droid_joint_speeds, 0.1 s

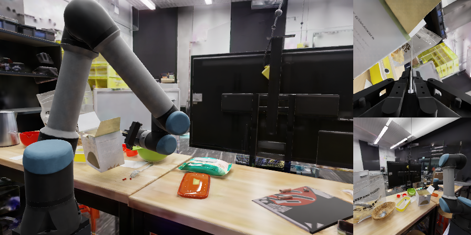R joints -222 -76 125 -49 -21 116, 443 89 189, 35 94 0, 42 -16 90, 4. Camera -403 -569 396, 89 43 -12, 43 -90 2

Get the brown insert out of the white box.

[0.01, 0.01, -0.01, 0.01, 0.01, -0.03, 1.00]
